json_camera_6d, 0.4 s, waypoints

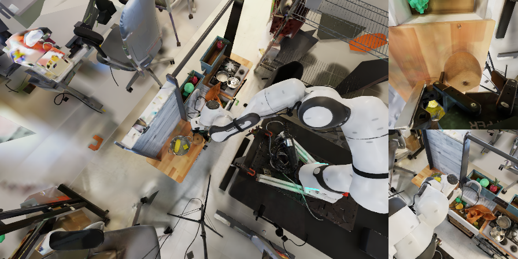R 35 65 1017, -17 56 81, 83 52 -18, 89. Camera 1152, 0 -27 -96
{"arm": {"position": [0.035, 0.065, 1.017], "rotation": [0.527, -0.647, 0.551, 0.833, 0.522, -0.183], "gripper": 0.089}}

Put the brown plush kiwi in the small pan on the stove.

{"arm": {"position": [0.025, 0.073, 1.034], "rotation": [0.547, -0.621, 0.561, 0.816, 0.544, -0.194], "gripper": 0.089}}
